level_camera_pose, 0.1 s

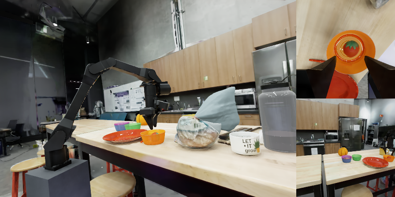R 12 113 689, -2 100 -2, -30 -2 -95, 59. Camera 191, 0 -3 100, 99 11 0
R503528422498600498470498405059

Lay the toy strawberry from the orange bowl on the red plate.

R505528420499600500465500406058
